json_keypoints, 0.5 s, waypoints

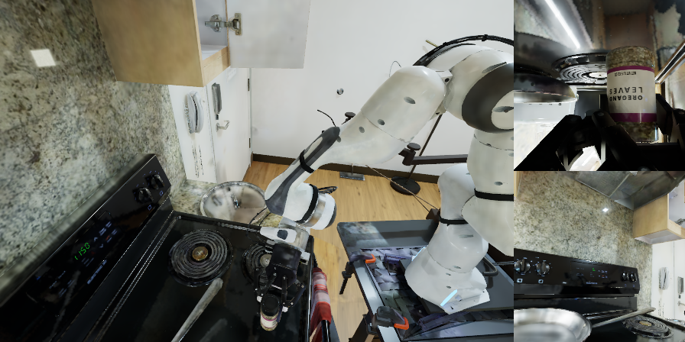R 519 106 105, 37 78 -50, -91 42 -1, 45. Camera 568 393 757, -5 -80 -59, -100 6 0
{"arm": {"points": [474.4, 11.8, 165.0, 548.4, 91.9, 105.1, 489.3, 119.5, 104.6]}}

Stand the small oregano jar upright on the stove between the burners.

{"arm": {"points": [475.9, 11.9, 115.0, 532.5, 100.0, 54.9, 509.2, 111.2, 54.9]}}
